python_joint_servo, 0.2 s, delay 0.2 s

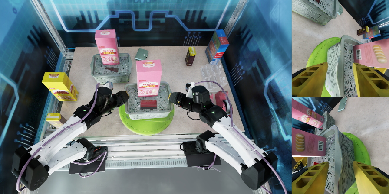R joints 24 42 31 -24 -14 47, 228 -157 175, 62 55 -56, 2 -72 -69, 48. L joints -39 53 37 -17 0 -56, 244 108 184, 64 -51 -57, 1 -73 68, 51. Camera -173 33 931, 48 -5 -87, -7 -100 2
right.servo_j([0.421, 0.726, 0.544, -0.423, -0.243, 0.817])
right.gripper.move(0.048)
left.servo_j([-0.677, 0.929, 0.637, -0.301, -0.004, -0.981])
left.gripper.move(0.051)

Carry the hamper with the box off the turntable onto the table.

right.servo_j([0.535, 0.762, 0.459, -0.284, -0.137, 0.876])
right.gripper.move(0.050)
left.servo_j([-0.755, 1.013, 0.548, -0.126, -0.080, -1.037])
left.gripper.move(0.050)
